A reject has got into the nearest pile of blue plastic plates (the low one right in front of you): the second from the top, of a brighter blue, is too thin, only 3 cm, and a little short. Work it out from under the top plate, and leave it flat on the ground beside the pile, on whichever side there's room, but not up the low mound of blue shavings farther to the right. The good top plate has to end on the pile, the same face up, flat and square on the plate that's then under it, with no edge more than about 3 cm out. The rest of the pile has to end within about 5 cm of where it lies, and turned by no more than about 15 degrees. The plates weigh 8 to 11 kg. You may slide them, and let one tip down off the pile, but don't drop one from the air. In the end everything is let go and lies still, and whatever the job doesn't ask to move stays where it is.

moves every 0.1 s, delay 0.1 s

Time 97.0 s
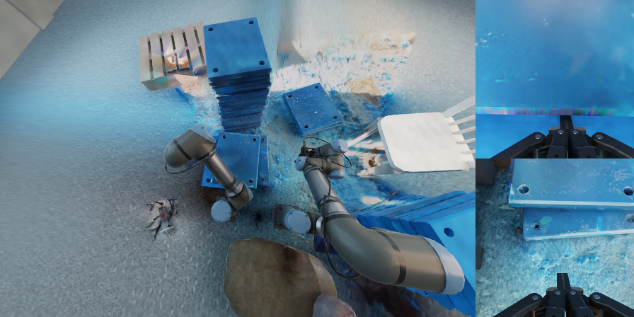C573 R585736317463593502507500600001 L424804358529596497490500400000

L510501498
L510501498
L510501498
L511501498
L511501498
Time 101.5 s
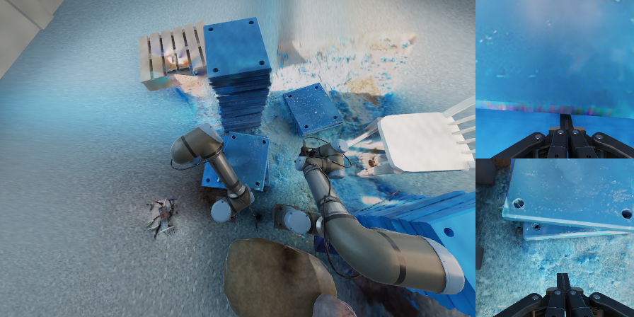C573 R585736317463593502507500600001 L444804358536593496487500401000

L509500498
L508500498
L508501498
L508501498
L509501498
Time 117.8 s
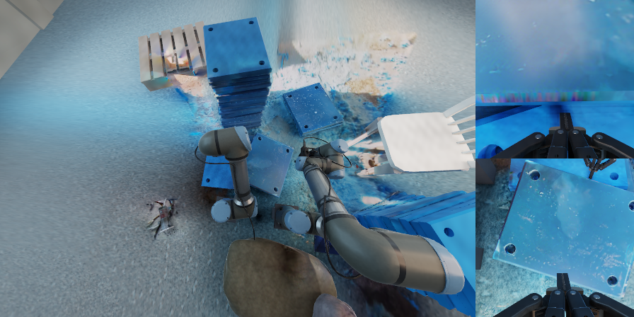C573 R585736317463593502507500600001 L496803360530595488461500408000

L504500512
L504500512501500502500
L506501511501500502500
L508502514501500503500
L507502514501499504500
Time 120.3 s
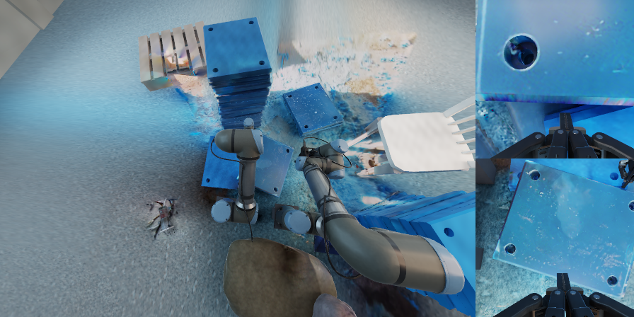C573 R585736317463593502507500600001 L509804391507600497464500407000

L505501510501499502500
L505502508
L504501507501500503500
L503502505
L503501505
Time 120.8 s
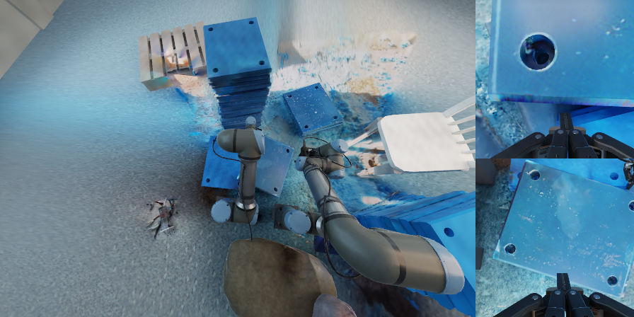C573 R585736317463593502507500600001 L510804396504600499465500406000

L503502505
L503501505500500501500
L503502504
L503501504501500502500
L503501504
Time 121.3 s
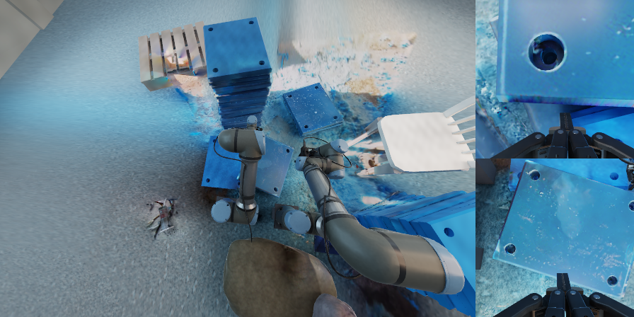C573 R585736317463593502507500600001 L511804398503600499464500407000

L503501504
L502501503
L502502502
L502501502
L502501502500499501500
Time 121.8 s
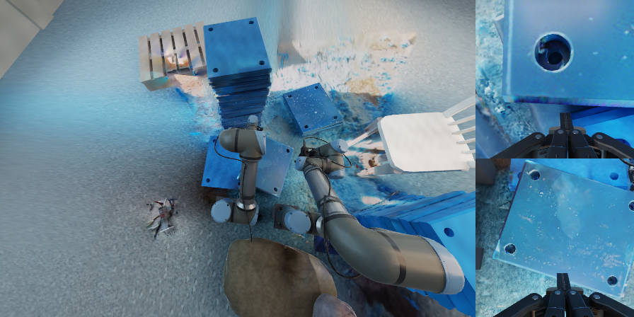C573 R585736317463593502507500600001 L512804399502600500464500407000

L502501502
L502502502
L502502502
L502501502
L502501502500500501500
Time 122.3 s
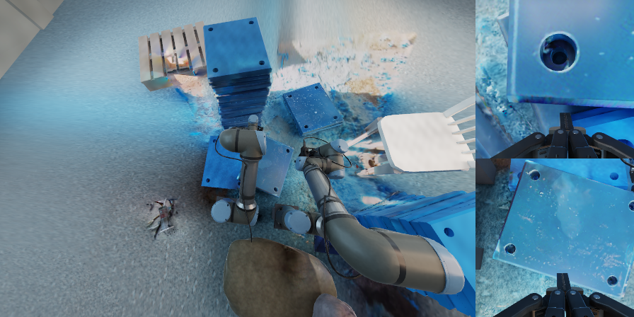C573 R585736317463593502507500600001 L512804400501600500465500406000

L502501503
L502501502
L502501501
L502501500
hold
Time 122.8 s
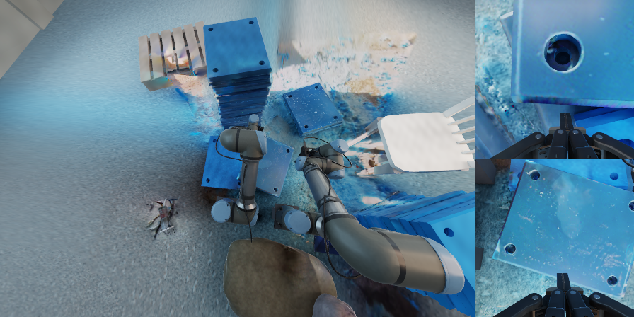C573 R585736317463593502507500600001 L513804401500600500465500406000

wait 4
L500501500
L500502500
L500503500
L500503500
L500503500
L500503500
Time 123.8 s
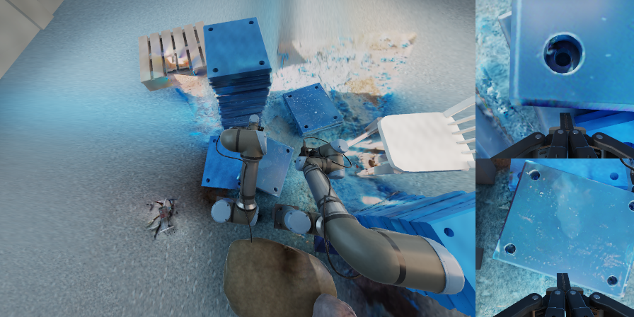C573 R585736317463593502507500600001 L513805401500600500465500406000

L500503500
L500502501
L500502501
L500502501
L500503500
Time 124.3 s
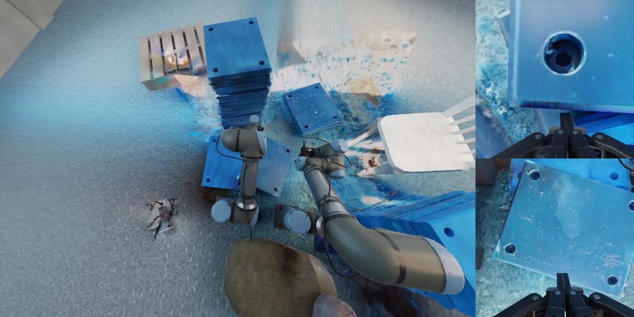C573 R585736317463593502507500600001 L513806401500600500465500406000

L500503500
L500503500
L500502500
L500502500
L500502501
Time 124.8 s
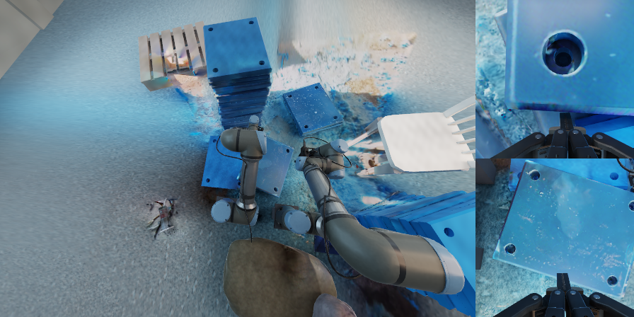C573 R585736317463593502507500600001 L513808401500600500465500406000

L500503501
L500503501
L500503500
L500502500
L500502500
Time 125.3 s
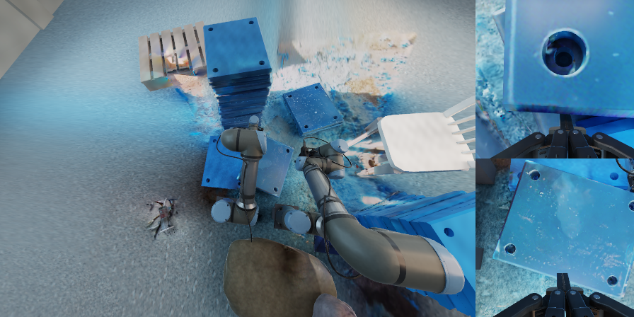C573 R585736317463593502507500600001 L513809401500600500465500406000

L500502500
L500503500
L500502501
L500503501
L500502500
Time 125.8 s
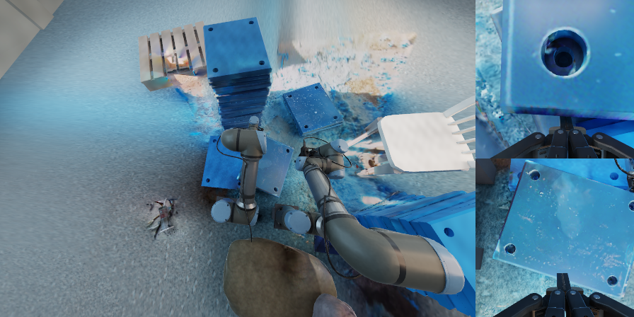C573 R585736317463593502507500600001 L513810401500600500465500406000

L500503500
L500502500
L500503500
L500503500
L500503500
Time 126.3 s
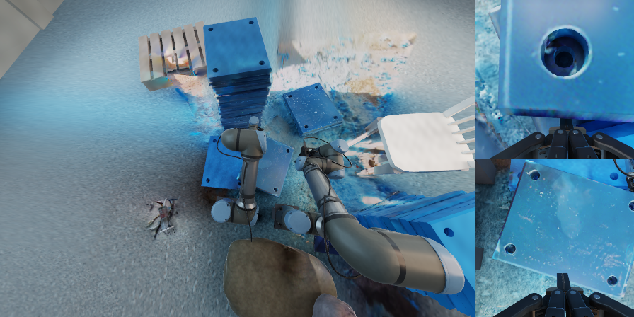C573 R585736317463593502507500600001 L513811401500600500465500406000

L500503500
L500502500
L500502500
L500502500
L500503500
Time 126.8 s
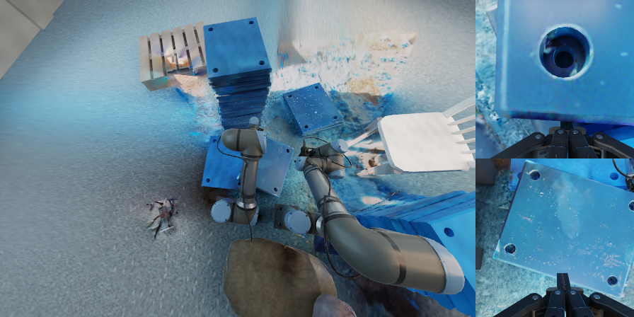C573 R585736317463593502507500600001 L513812401500600500465500406000

L500503501
L500503501
L500503501
L500502500
hold
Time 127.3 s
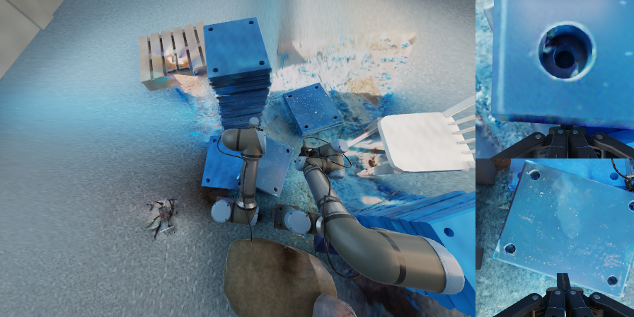C573 R585736317463593502507500600001 L513814401500600500465500406000

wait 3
L498499499
L497499499500498501500
L495499498500497501500
L494498500501496500500
L494498499501497500500
L494498499500496500500
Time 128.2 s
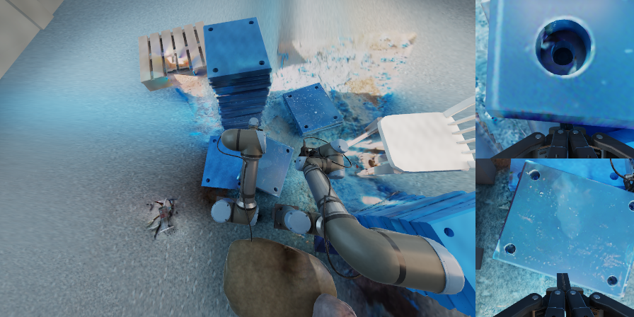C573 R585736317463593502507500600001 L512814401500600500468500405000

L494498499500496500500
L493498498500496500500
L492498499500496500500
L490498498500496501500
L489499498499496501500
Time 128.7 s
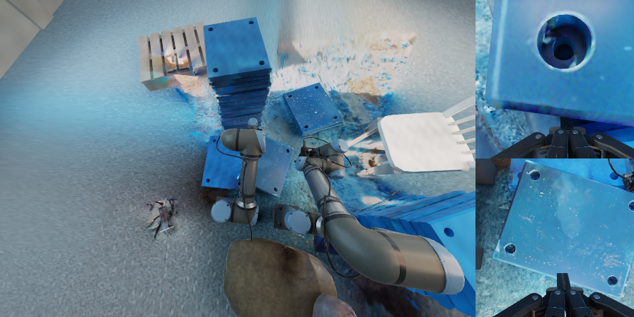C573 R585736317463593502507500600001 L511813400500600501473501404000

L489500497500496501500
L489500497499495501500
L486499497499494500500
L484499496499493501500
L489499498500496501500
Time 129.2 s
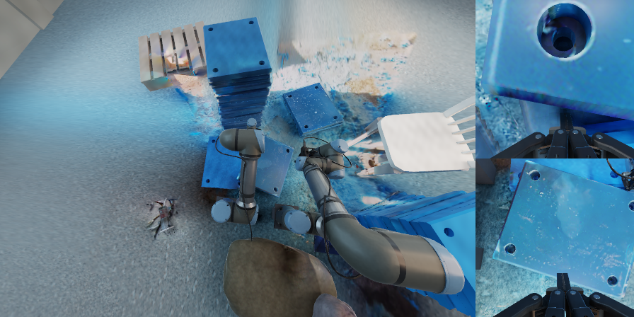C573 R585736317463593502507500600001 L508813399500600500479500402000

L490499498500496501500
L489499497500496501500
L489499498500496500500
L490499498500496500500
L490499498500496500500
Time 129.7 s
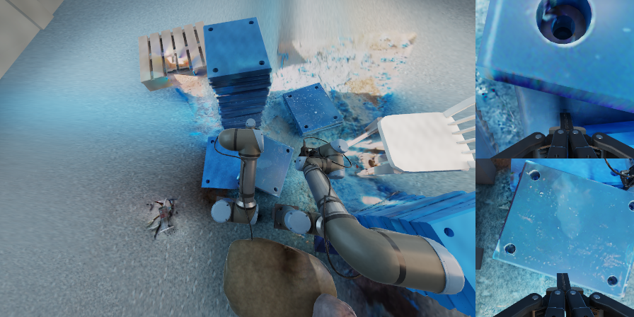C573 R585736317463593502507500600001 L506813398500600501484501401000

L491499497500496501500
L491499495
L492499495
L492499494
L493499495
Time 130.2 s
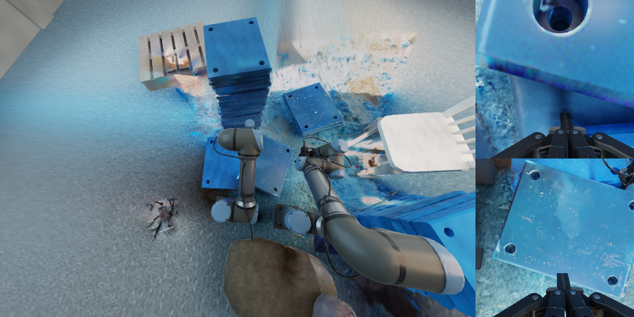C573 R585736317463593502507500600001 L504813397500600501488501401000

L492499495
L492499495
L492500494
L493500494
L493500494
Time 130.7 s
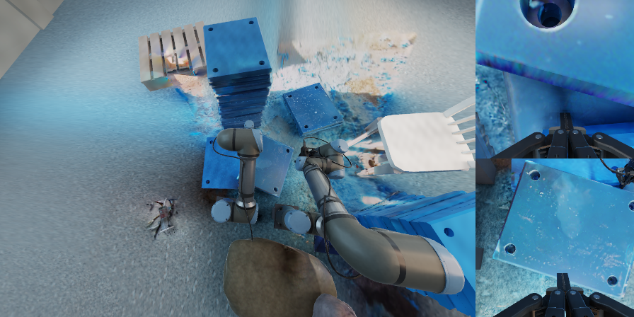C573 R585736317463593502507500600001 L503813395500600501488501401000

L492499494
L492499494
L492499494
L493500494
L491500491
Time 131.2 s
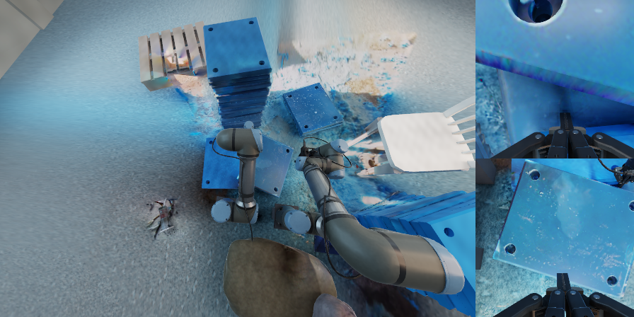C573 R585736317463593502507500600001 L502813392500600501488501401000

L492500494
L490499490
L493499495
L491499492
L493499495
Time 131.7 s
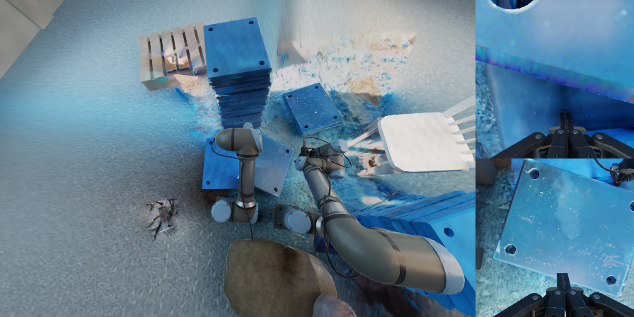C573 R585736317463593502507500600001 L501813390500600501488501401000

L493499494
L494499494
L493499494
L491499493
L490498491
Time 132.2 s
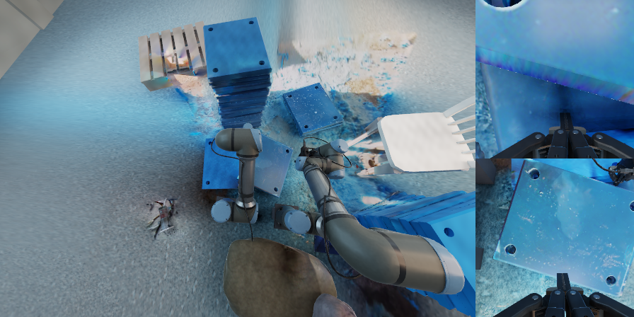C573 R585736317463593502507500600001 L500813388500600501488501401000

L493499495
L489497490
L493499495
L492499492
L493499495
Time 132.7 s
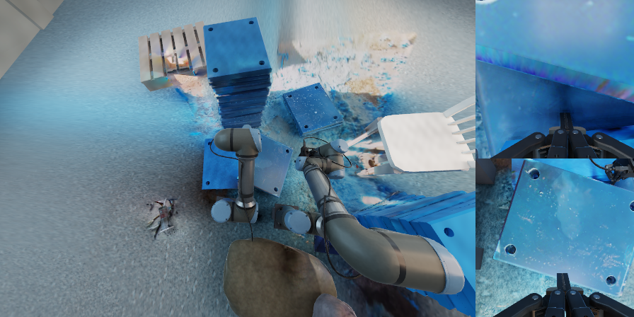C573 R585736317463593502507500600001 L498812385500600501488501401000

L493499494
L493499494
L493500494
L493500494
L493500494
